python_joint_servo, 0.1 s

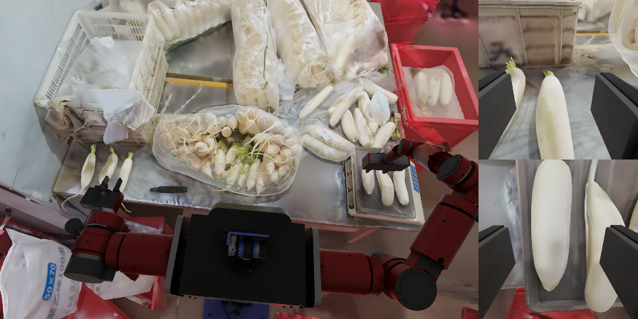R joints 22 62 88 68 -18 31 -13, 465 -542 215, 17 -11 -98, -2 -99 11, 58. L joints -80 -95 29 -98 -85 67 87, 354 614 103, 97 -9 -21, -9 -100 0, 51. Camera -104 13 1317, 45 3 -89, 9 -100 1
right.servo_j([0.388, 1.074, 1.532, 1.186, -0.317, 0.548, -0.225])
right.gripper.move(0.058)
left.servo_j([-1.391, -1.660, 0.500, -1.703, -1.475, 1.164, 1.512])
left.gripper.move(0.051)

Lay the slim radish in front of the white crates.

right.gripper.move(0.057)
left.servo_j([-1.388, -1.668, 0.500, -1.738, -1.462, 1.166, 1.488])
